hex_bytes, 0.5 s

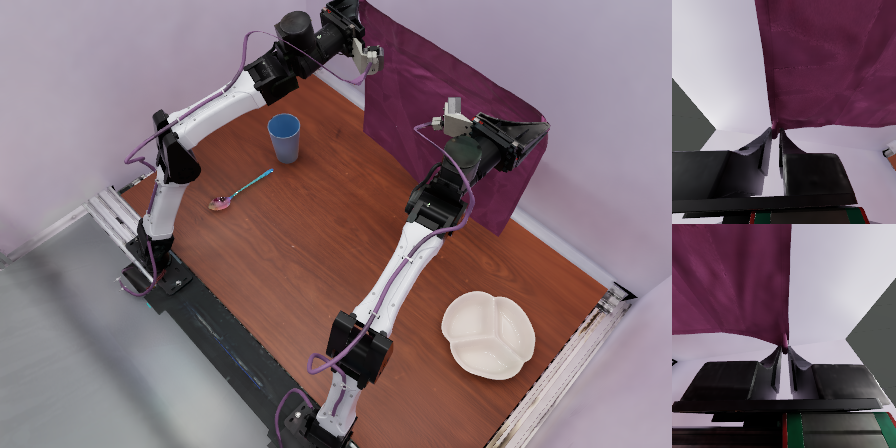R 348 681 596, 72 -15 67, -12 -99 -10, 8. L 43 682 933, 73 -15 67, 10 99 11, 9. Camera 1192, 0 86 51, 100 0 0

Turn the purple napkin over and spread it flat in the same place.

7FA64D6F78EA81480DFFF7EF9A96C87157F67E0FFF
